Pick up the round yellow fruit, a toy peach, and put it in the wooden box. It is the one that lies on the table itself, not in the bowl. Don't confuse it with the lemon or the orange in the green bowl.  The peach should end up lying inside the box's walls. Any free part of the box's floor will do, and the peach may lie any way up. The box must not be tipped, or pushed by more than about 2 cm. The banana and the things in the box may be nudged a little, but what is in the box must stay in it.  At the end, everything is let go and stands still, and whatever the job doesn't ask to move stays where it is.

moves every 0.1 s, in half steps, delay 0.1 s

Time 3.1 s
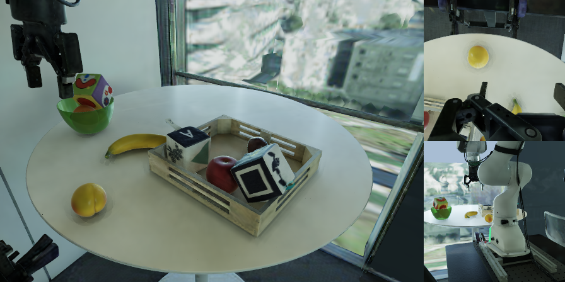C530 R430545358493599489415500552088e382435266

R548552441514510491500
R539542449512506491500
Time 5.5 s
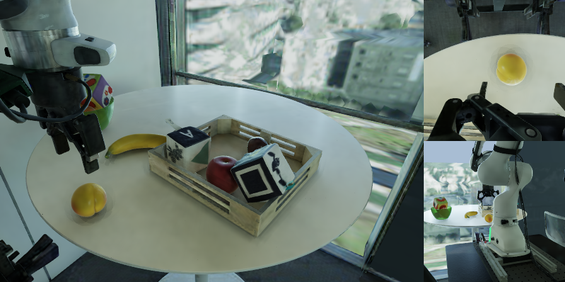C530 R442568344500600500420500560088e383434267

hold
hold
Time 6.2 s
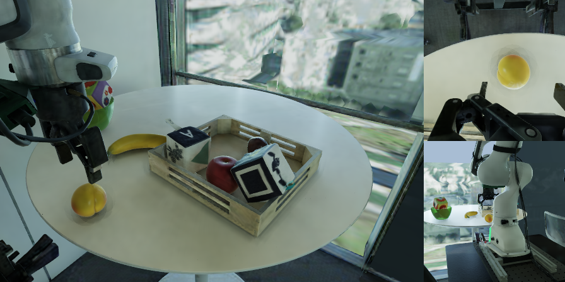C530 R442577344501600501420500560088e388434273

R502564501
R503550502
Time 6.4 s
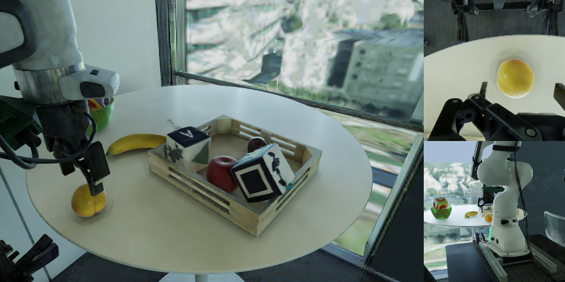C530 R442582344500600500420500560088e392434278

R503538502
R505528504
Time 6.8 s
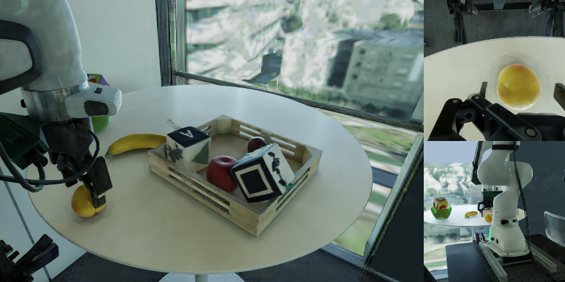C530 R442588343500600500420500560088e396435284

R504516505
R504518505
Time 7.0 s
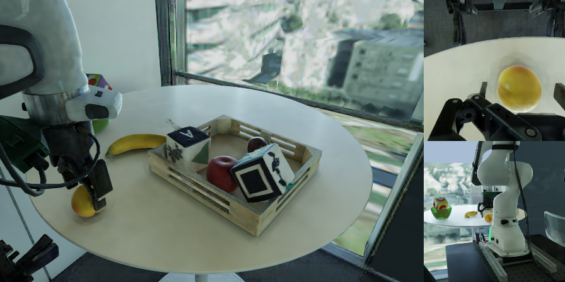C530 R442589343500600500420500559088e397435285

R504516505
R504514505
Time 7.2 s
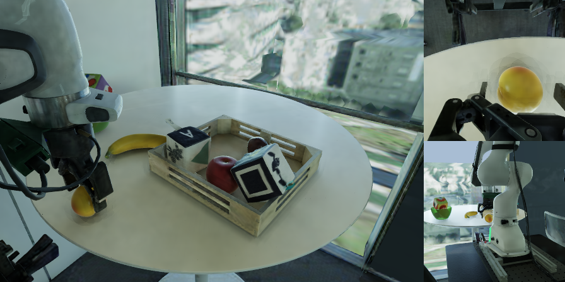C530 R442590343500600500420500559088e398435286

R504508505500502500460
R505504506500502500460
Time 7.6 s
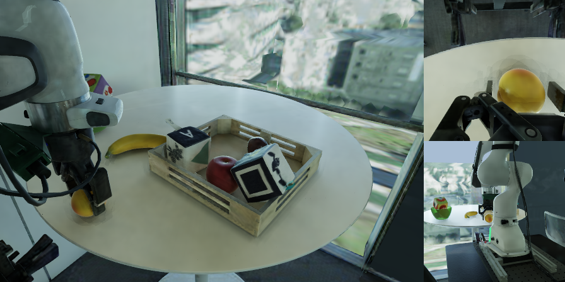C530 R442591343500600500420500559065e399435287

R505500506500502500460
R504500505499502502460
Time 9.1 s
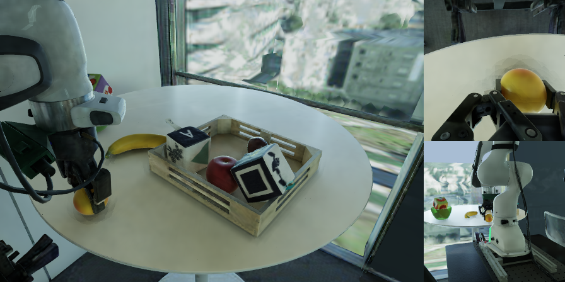C530 R442591344500600499420500560055e399435287

R502388501
R505348506
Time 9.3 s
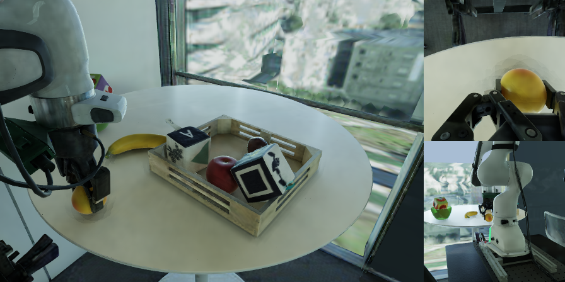C530 R442587344498600497420500560055e396435284

R523332520506502495490
R538330529506504495490
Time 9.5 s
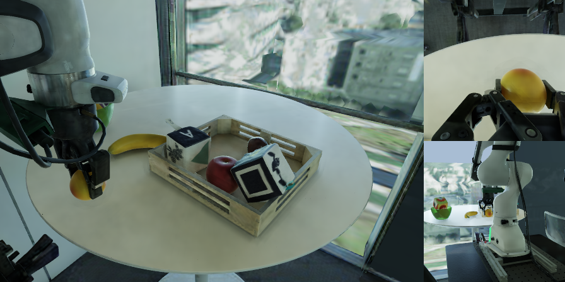C530 R443576345498600497420500560055e391434276

R554368538506504495490
R566408545505506496490
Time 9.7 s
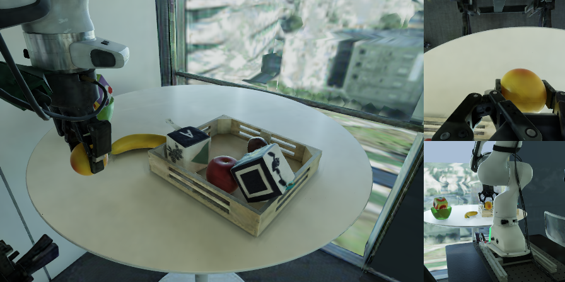C530 R447564348499600499420500561055e386434271

R572442550501506498490
R556470538
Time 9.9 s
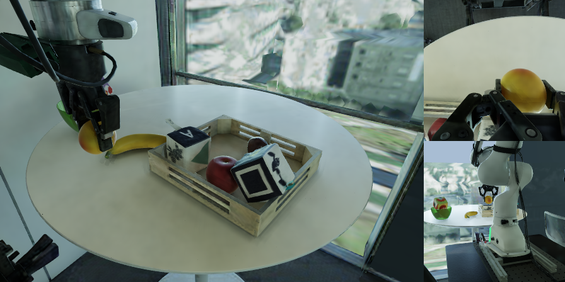C530 R451558351500600501422500562055e386434270

R562490545
R568500552500504500490
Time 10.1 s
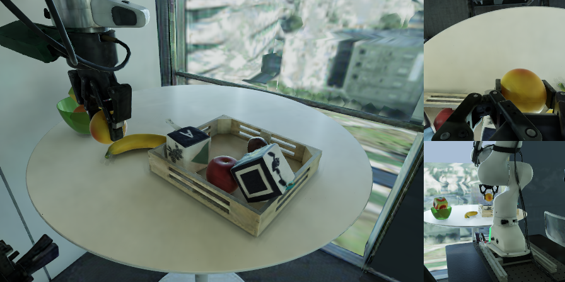C530 R455556354500600500422500563055e388434273

R579504561500506500490
R567504551
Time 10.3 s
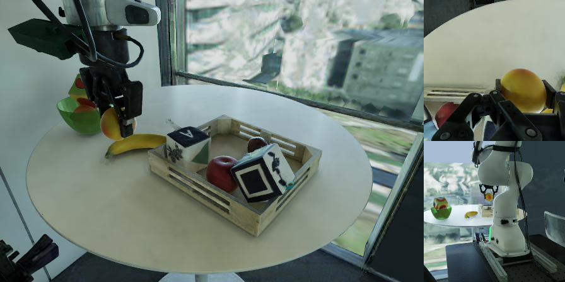C530 R460556357500600500423500564055e391434276

R570506556
R572506560498504499490
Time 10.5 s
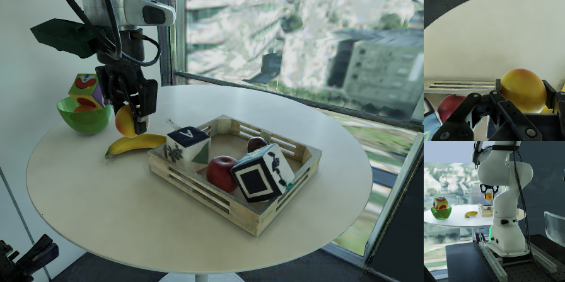C530 R464557360500600500424500565055e395434281

R580504566500506500490
R567502554
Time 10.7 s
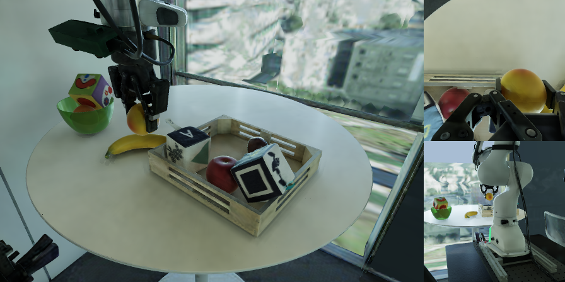C530 R469557364500600500424500565055e399435285

R570502556
R573502559500506500490
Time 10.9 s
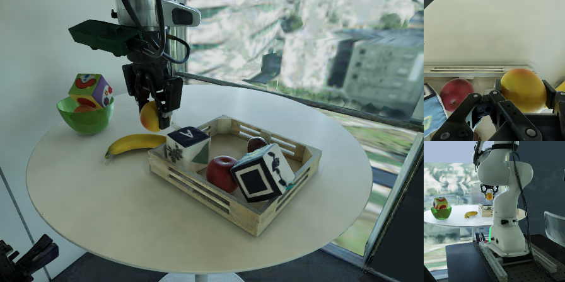C530 R474558367500600500425500566055e402436289

R580502566500506500490
R564502554
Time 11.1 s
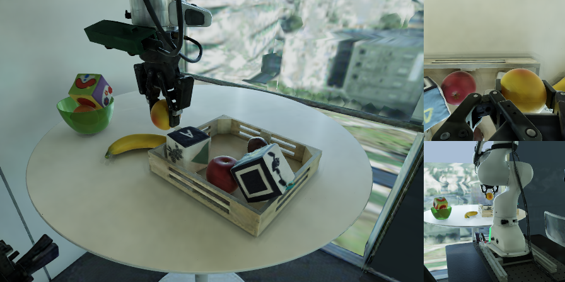C530 R479558371500600500426500567055e406438293

R567504557500506500490
R572504560
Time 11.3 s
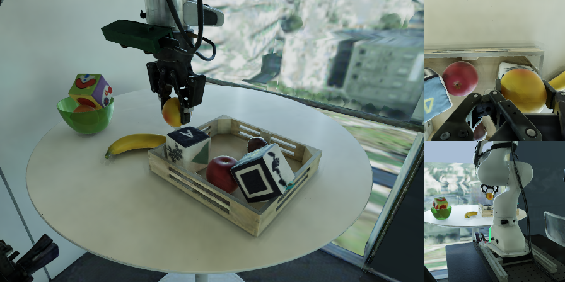C530 R483558374499600500427500568055e409439296

R580502566500506500490
R566500555
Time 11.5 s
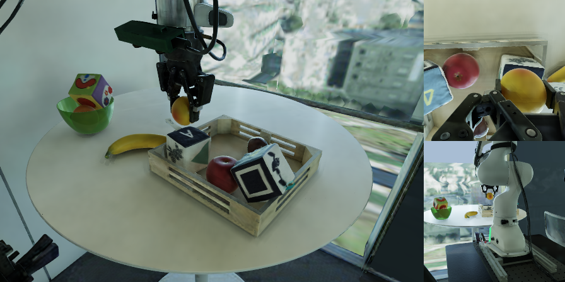C530 R488558378499600500427500569055e413441300

R569502558500506500490
R568502559
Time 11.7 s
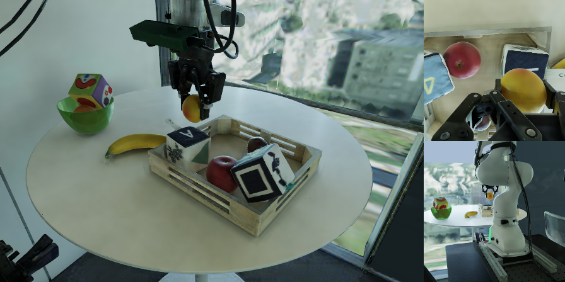C530 R493559381499600500428499569055e416444303

R568502559
R562502555501506498490
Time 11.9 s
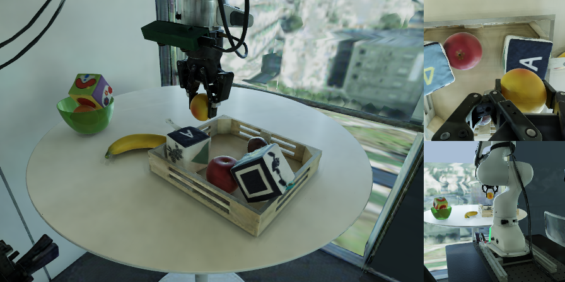C530 R497559384499600500429499570055e419446306

R547502541
R540500536
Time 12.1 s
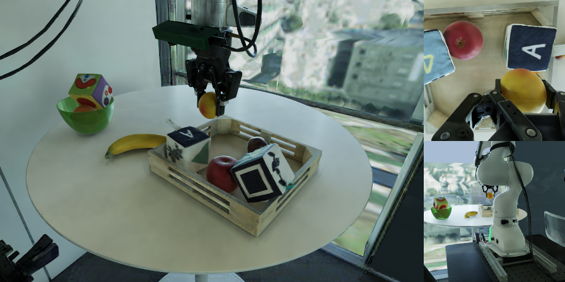C530 R501559387499600500429499570055e421449309

R534498531
R530494530
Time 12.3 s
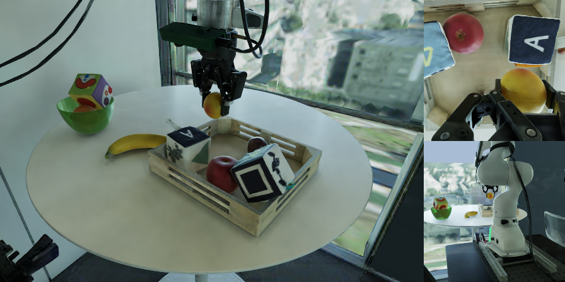C530 R503560389499600500429499571055e423450310

R527494528
R526496525
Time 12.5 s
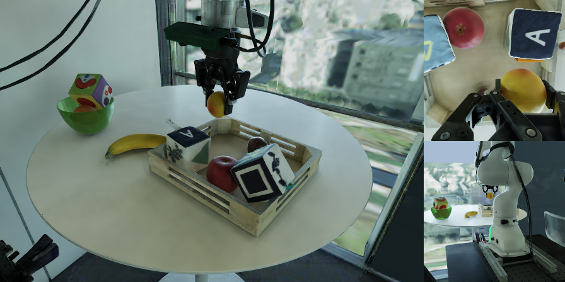C530 R504560390499600500429500571055e424451312

R525496524
R523498523
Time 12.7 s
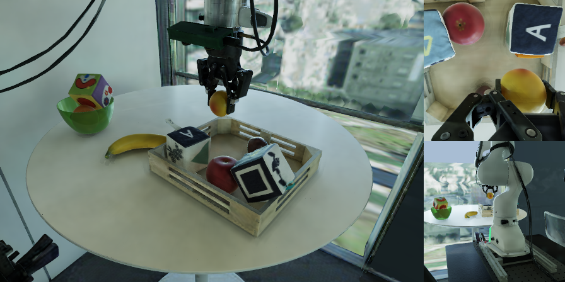C530 R506560391499600500429500571055e425452312

R523498523
R518496519
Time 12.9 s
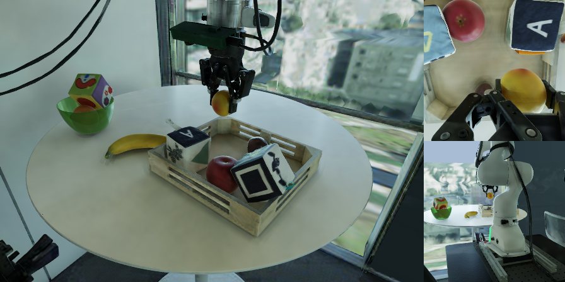C530 R507560392499600500429500571055e426453313

R513496515
R509494512
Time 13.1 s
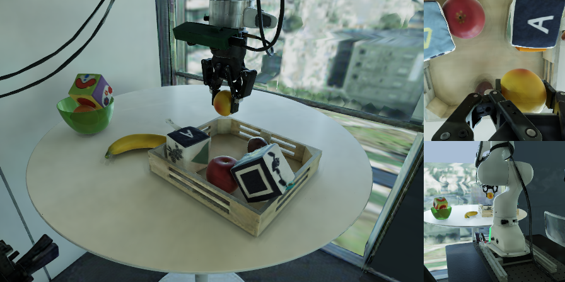C530 R508560393499600500429500571055e426454314

R507494510
R506494509
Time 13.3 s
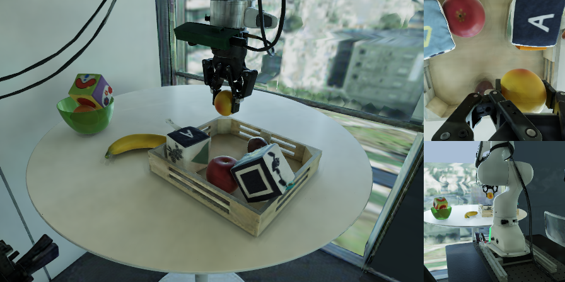C530 R508560393499600500429500571055e427454314

R505496506
R502498504
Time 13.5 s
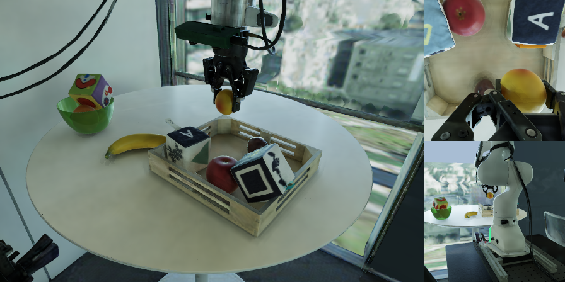C530 R509559394500600500430500571055e427455314

hold
hold
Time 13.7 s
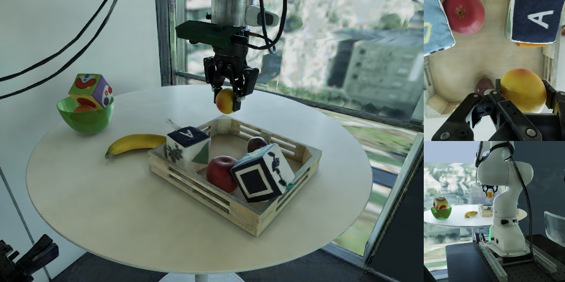C530 R509559394500600500430499571055e427455314

hold
hold
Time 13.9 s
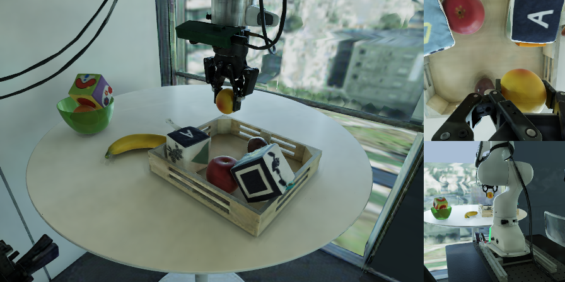C530 R509559394500600500430499571055e427455314

R499530502
R499560502
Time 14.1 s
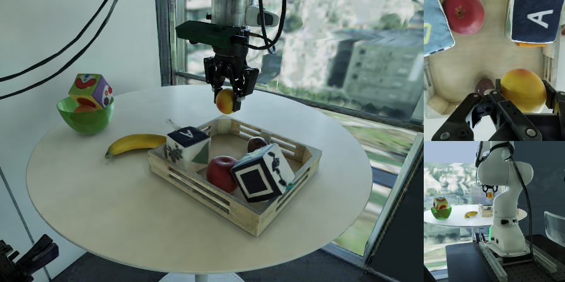C530 R509560394499600500430500572055e427455315

R499564502
R502580504
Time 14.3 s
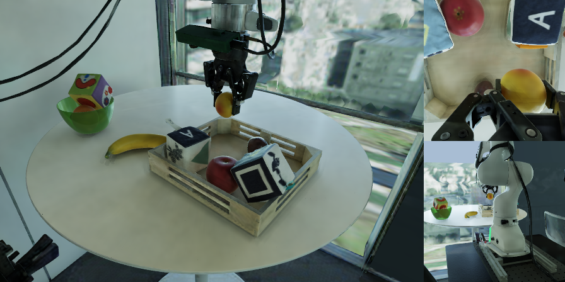C530 R508564394498600499430500572055e428456316

R502588504
R500588503
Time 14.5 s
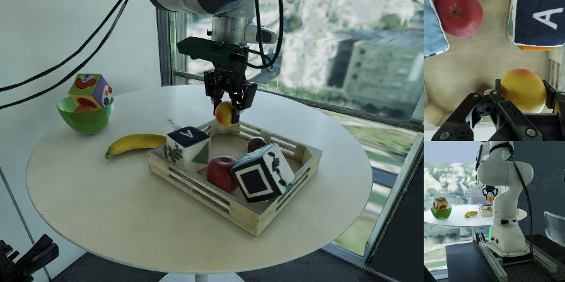C530 R509570394498600499430500572055e430459317

R499570502
R499558502
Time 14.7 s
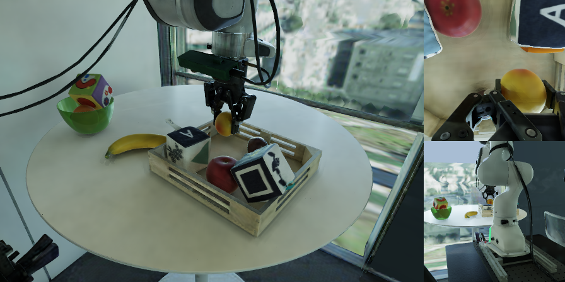C530 R509577394498600498430500572055e431461319

R499546504
R499540504
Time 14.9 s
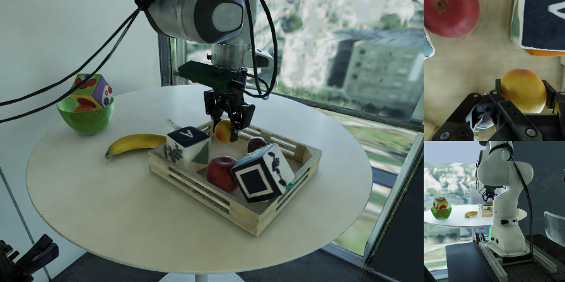C530 R509581394498600498431500572055e432462320

R498536503
R498532503
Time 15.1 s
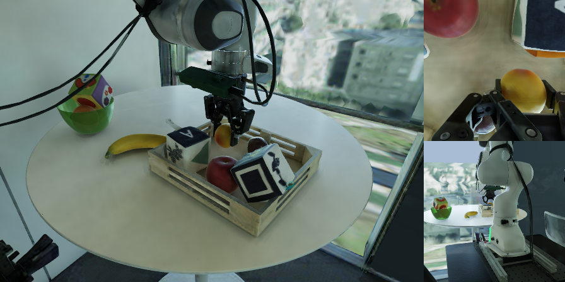C530 R509584394498600498431500572055e433464321

R498522503
R498518503
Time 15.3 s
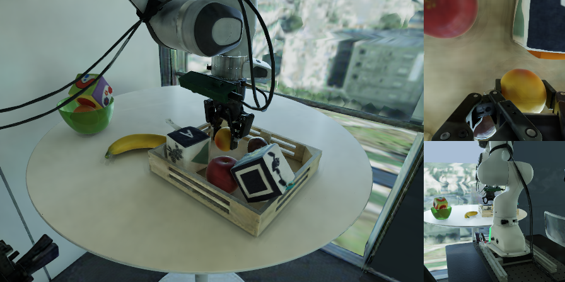C530 R509586394498600498431500572055e433465321

R498518503
R498518503
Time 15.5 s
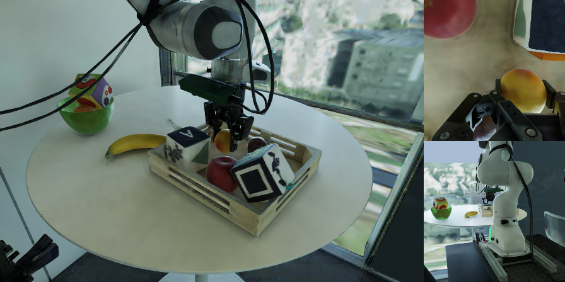C530 R509587394498600498431500572055e433465321

R498522503
R496520502
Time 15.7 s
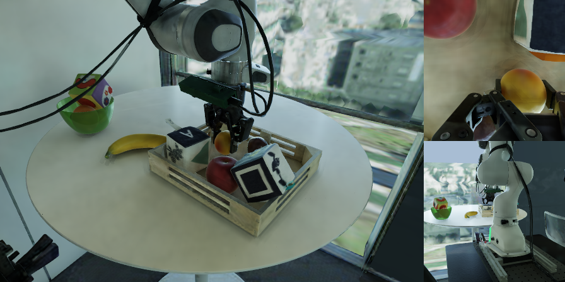C530 R509588394498600498431500572055e434466322

R496514502
R498508503
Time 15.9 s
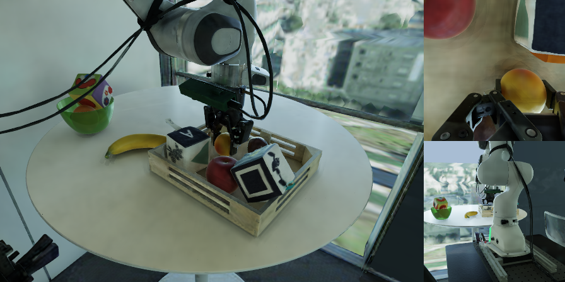C530 R509589394498600498431500572055e434466322

R498504503
R498504503
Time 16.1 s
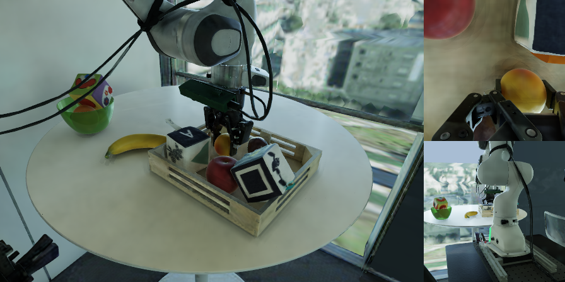C530 R509589394499600499431500572055e434466322

R494504501
R494504498
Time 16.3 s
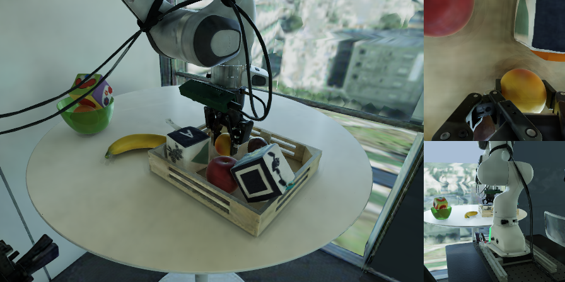C530 R509589395500600500431500572055e434466322

R494504495
R492504494
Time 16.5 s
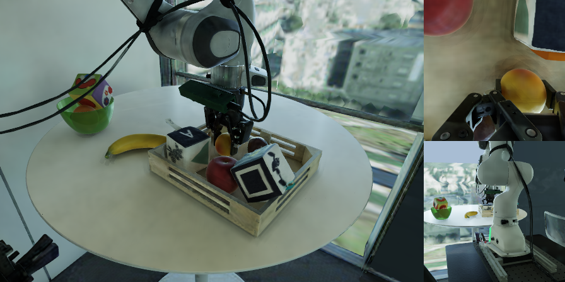C530 R510589395500600500431500572055e434466322

R494504495
R492504494
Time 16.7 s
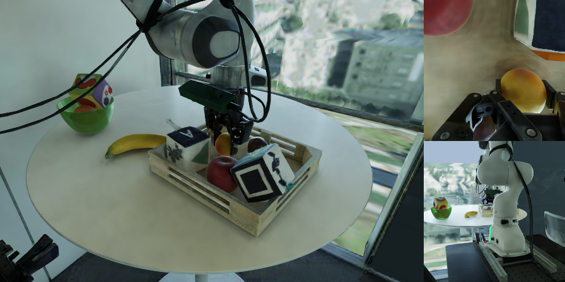C530 R509589395500600501431500572055e434466322

R494504495499498502533
R494504495499498502533
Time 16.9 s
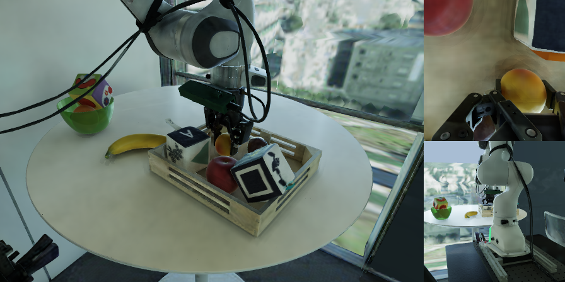C530 R509589395500600501431500572055e434466322

R494504495499498502533
R495502496499498502525
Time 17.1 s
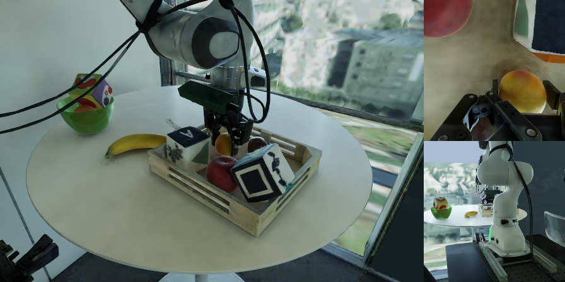C530 R509590394500600500431500572071e434466322

R501496498500498500516
R503494500500498500507
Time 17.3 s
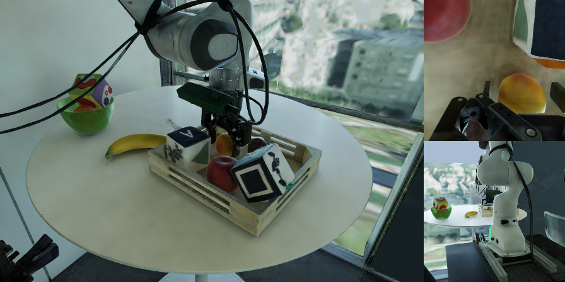C530 R508591394499600500430500572088e434466322

R503494500
R502494501
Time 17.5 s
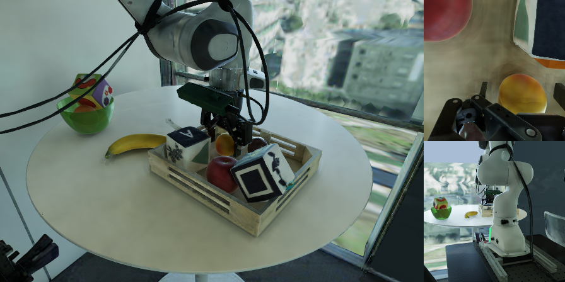C530 R508591394499600500430500572087e434466322

R502494501
R502494501
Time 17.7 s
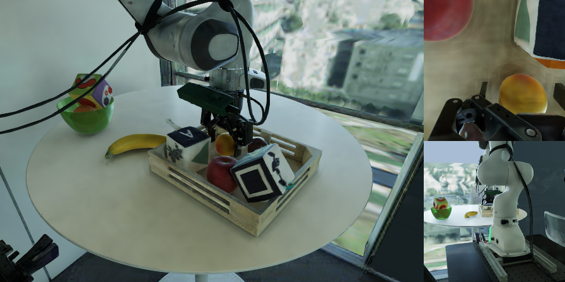C530 R509591394499600500430500571087e434466322

R502494501
R502496501
hold
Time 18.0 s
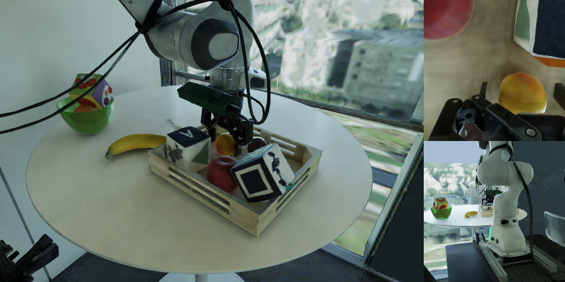C530 R509590394500600500430500571087e434466322

R498474499
R498450499
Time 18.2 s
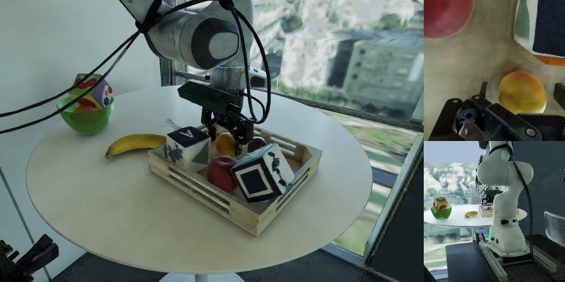C530 R509590394500600500430500571087e434465321

R497410498
R494380495
